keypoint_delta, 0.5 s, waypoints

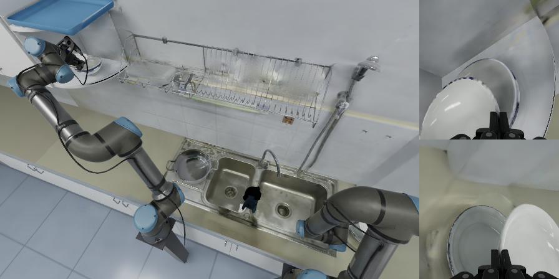R 772 1214 343, 75 64 15, 62 -60 -51, 5. L -720 656 1021, 2 71 70, 66 52 -54, 5. Camera 1400, -3 80 59, 100 4 0

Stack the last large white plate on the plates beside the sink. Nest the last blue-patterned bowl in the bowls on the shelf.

R513558500504497497498503503 L500500500498498503504503498
